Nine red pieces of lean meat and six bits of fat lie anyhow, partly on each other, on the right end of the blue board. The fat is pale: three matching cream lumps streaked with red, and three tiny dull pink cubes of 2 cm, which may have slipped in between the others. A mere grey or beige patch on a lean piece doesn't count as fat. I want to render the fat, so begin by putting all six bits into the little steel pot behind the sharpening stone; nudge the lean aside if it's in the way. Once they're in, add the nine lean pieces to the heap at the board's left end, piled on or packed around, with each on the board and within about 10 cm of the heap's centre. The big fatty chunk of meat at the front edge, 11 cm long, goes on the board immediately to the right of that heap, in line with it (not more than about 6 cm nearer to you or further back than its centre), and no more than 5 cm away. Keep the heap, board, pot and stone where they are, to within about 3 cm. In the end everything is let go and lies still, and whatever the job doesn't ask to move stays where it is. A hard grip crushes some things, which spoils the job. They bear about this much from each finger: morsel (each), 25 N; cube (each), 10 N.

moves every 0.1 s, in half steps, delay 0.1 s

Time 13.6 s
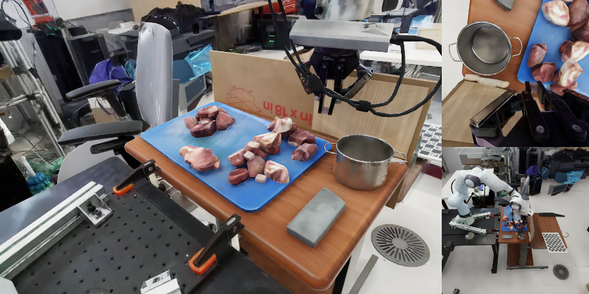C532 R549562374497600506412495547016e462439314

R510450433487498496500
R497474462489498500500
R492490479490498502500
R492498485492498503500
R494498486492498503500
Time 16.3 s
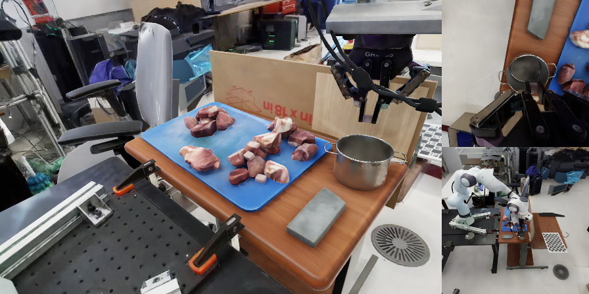C532 R558559353499600497416501554016e463438310

R521576506507508498500
R517568511507506495500
R515564514507504495500
R516556512507504495500
R515548511507504495500
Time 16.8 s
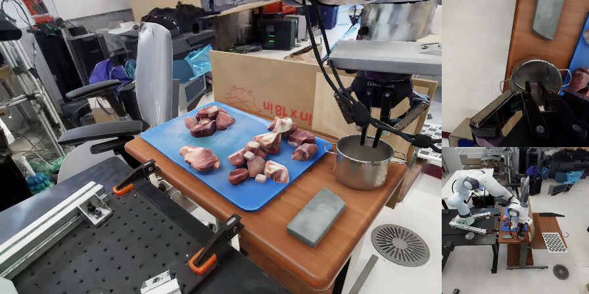C532 R560570351498600497418500557016e467443312

R515542511507502495500
R515536511507502495500
R515532511507502495500
R515528511507502495500
R513528509507502495500
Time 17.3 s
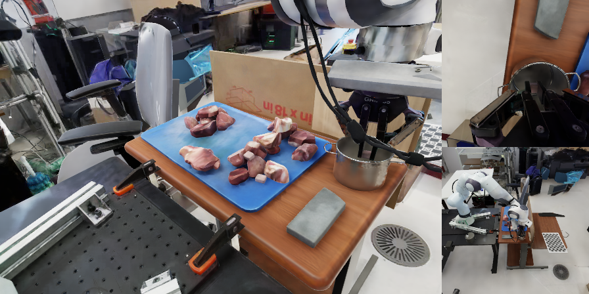C532 R560577352498600497418500557016e470446313

R513528509507502495500
R513526509507502495500
R513520509507502495500
R513514509507502495500
R513508509507502495500
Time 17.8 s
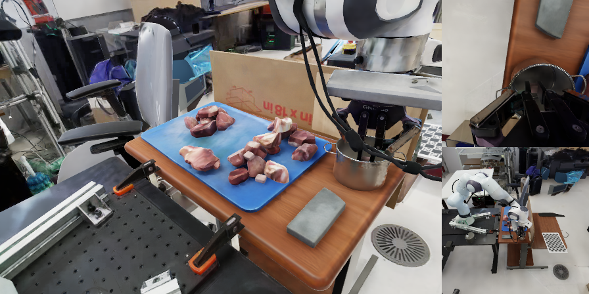C532 R560580352498600497418501557016e471448313

R512506508507502495500
R509506508507502498500
R504506504
R501504501
hold
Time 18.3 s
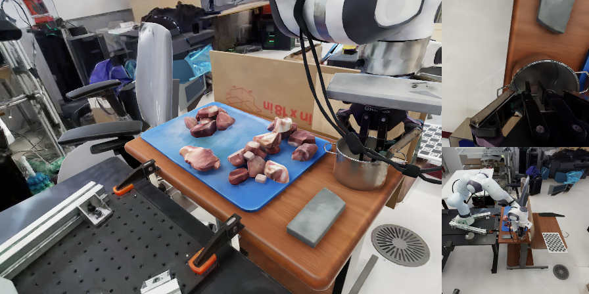C532 R562581353500600499419501559016e471449313

hold
R499498504
R499498504
hold
hold
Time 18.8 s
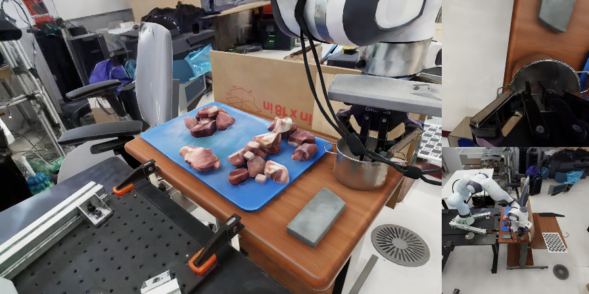C532 R562581353500600500419500558016e472449313

hold
hold
R499500499499500501511
R499498499499500501511
R499466499499500501508
R499434499
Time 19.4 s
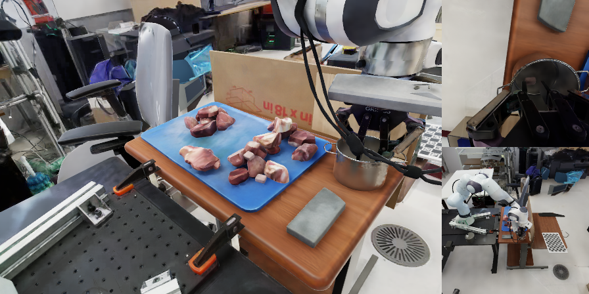C532 R562581353500600500419500558027e472449313

R493424499
R484422496499502501500
R459430497497506503500
R436440501497510503500
R405454505497514503500
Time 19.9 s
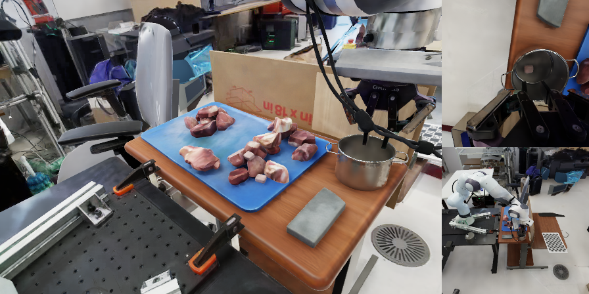C532 R564571355501600501419500558027e469445312

R386462509496518504500
R374466509497520503500
R397470503497516500500
R398472501499516499500
R397476500500518497500
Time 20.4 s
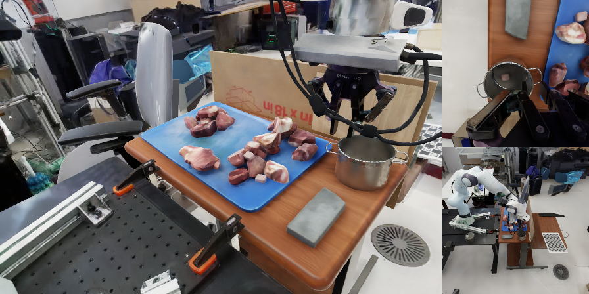C532 R549567359499600500423499564027e461437312

R390478501500520497500
R404480501500516497500
R401478501500516497500
R397476503498518496500
R393476504498520496500
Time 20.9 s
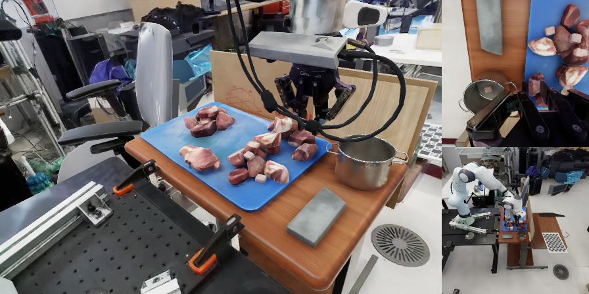C532 R534565361498600500428499570027e453431311

R405478502498516496500
R414478499498514496500
R425480493498512496500
R435482491498512496500
R440484491498512496500
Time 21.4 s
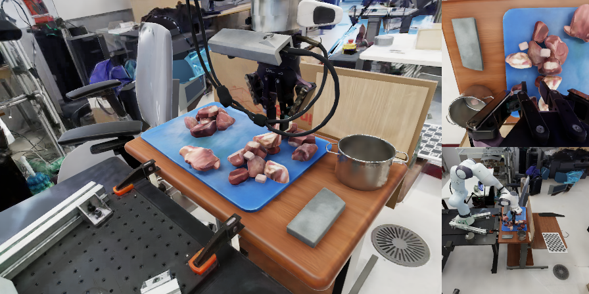C532 R519564365498600500434499575027e445426310

R449486491500510494500
R456486492500508494500
R460486490498508496500
R463486490498506496500
R466488490498506496500
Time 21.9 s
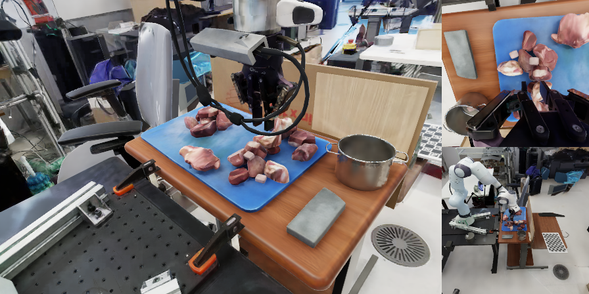C532 R514563366498600500437499578027e442424309

R466488490498506496500
R468488490498506496500
R474488490498506496500
R480490489500504494500
R484490488500504494500
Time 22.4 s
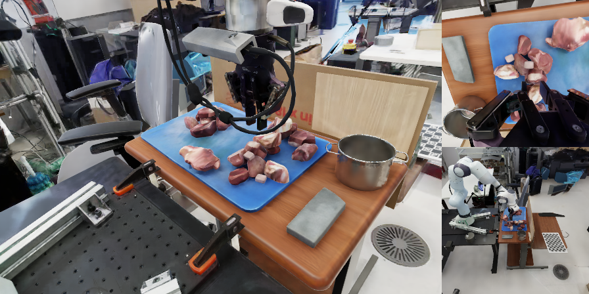C532 R511563366498600500438499578027e440424308

R485490486
R485490486
R487490488
R490492490
R495496493
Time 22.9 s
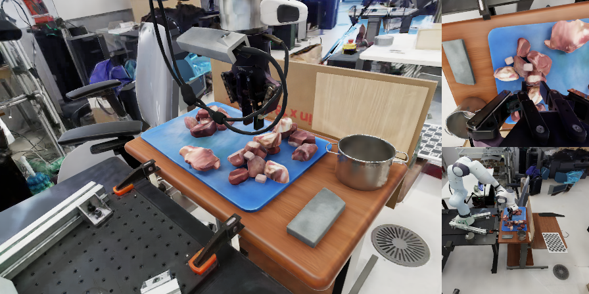C532 R509562365500600500439500579027e438422307

R501500496
R504502498
R506504500
R504504501
R503504503
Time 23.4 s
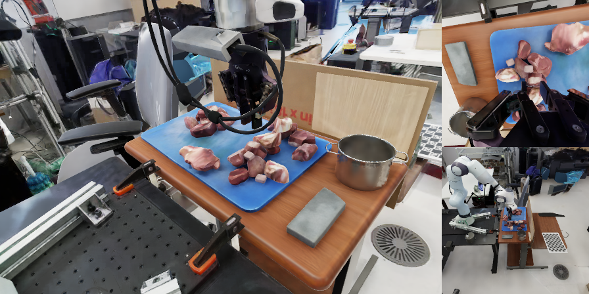C532 R509561364500600500439500580027e437422307

R503504503
R503504503
R503504503
R503504503
R503504503
R496530496
R490550490499496501500
R487556488
R488560489
R493552493
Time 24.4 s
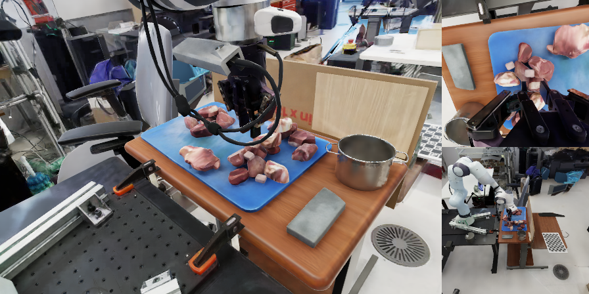C532 R507566363500600500439500579027e439423308

R496544496
R497538497
R498530496
R498526496
R500522497
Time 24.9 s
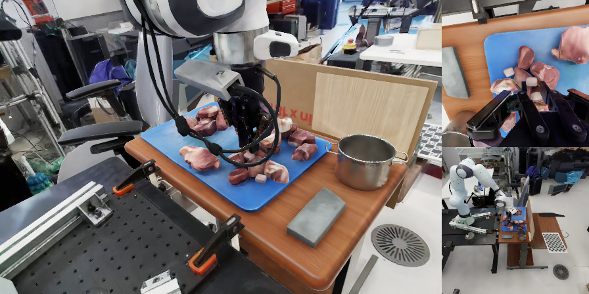C532 R507575363500600499439500579027e444426312

R500522497
R499522499
R499518499
R499512499
R499510499
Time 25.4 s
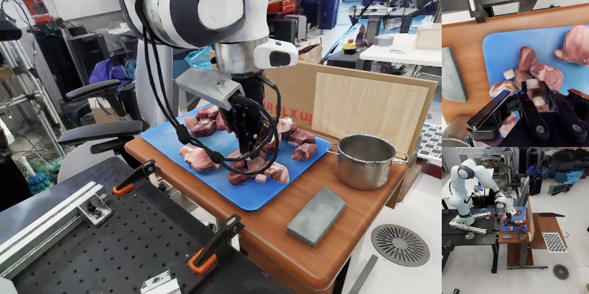C532 R507577363500600499438500579027e445427313

R499508499
R499508499
R499508499
R499508499
R497508500
R497506500
R496506499
R496506499
R496506499
R496506499
R496506499
R496506499
R496506499
R496502499500498500510
R494500500500498500510
R492500500500500500508
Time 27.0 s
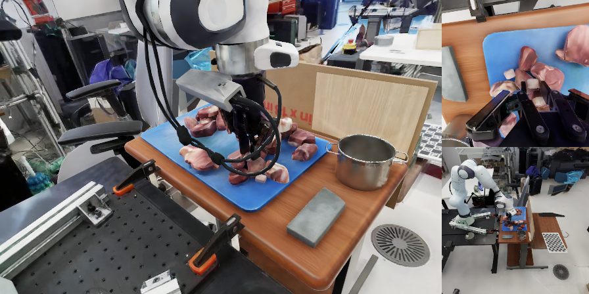C532 R507577362500600500438501578033e446427313

R486500503
R490502499
R493502493
R493506493
R494510495
R494510495
R494508495
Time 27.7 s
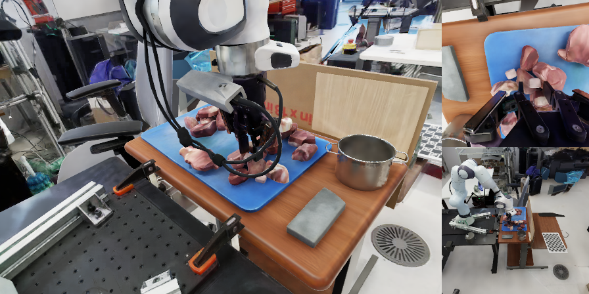C532 R508578362501600500438501578037e446427313

R493508496
R493508496
R493508496
R493508496
R493508496
R493508496
R493508496
R493508496
R493508496
R493508496
R493508496
R493506496500500503479
R494504497500500503479
R496504496500500503482
R496504496500500503491
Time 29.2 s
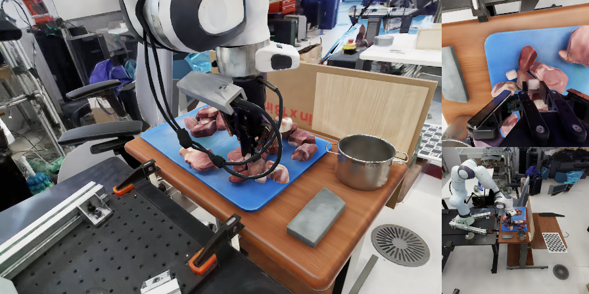C532 R507578362501600500438501578021e446428313

R497502497
hold
hold
hold
hold
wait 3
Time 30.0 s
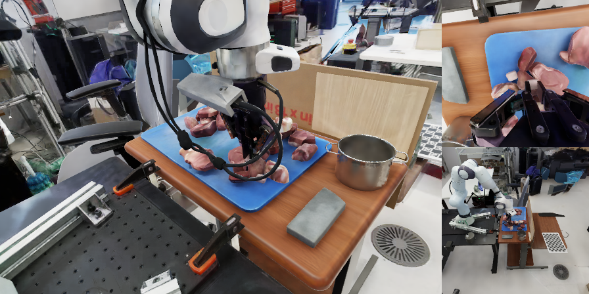C532 R507579361500600499437501578016e446428313

hold
hold
hold
hold
hold
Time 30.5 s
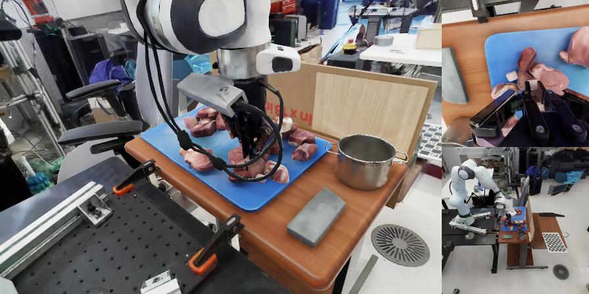C532 R507579361500600500438500578016e446428313

R497468500
R499436499
R508418500
R521402501
R558388499
R589382498
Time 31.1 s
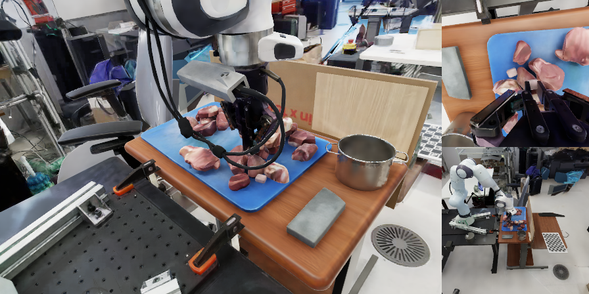C532 R508573362498600499438500578016e444426311

R617378497
R631378496
R639380498
R639384500
R606414503
